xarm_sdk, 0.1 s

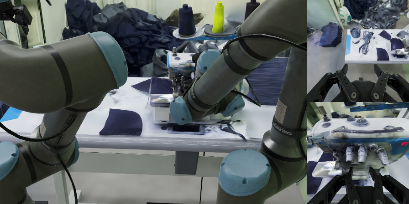R 501 -236 146, 71 -1 -70, -1 -100 1, 58. L 375 367 410, 48 -2 -88, -1 -100 1, 87. Camera -727 -128 801, 87 5 -49, 6 -100 0
right.set_servo_cartesian([500.7, -235.5, 145.8, 179.5, -45.2, 0.0])
right.set_gripper_position(560)
left.set_servo_cartesian([375.3, 366.6, 409.6, 179.1, -28.6, 0.0])
left.set_gripper_position(845)

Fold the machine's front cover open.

right.set_servo_cartesian([510.8, -235.3, 130.2, 180.0, -44.7, -0.3])
right.set_gripper_position(389)
